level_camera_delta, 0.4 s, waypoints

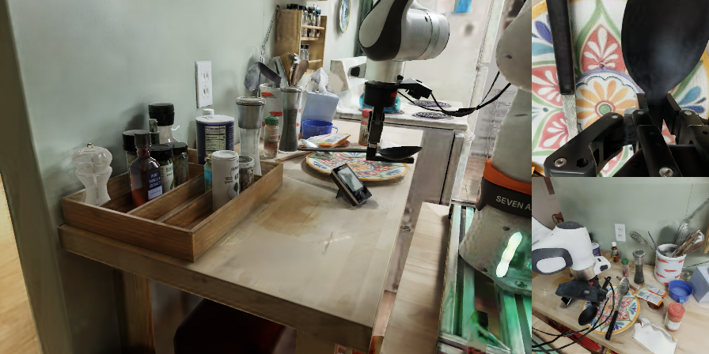R 270 246 870, -1 100 1, -25 0 -97, 21. Camera 312, 1 35 94, 100 -3 0

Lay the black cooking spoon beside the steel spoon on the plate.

R500532498499500500479
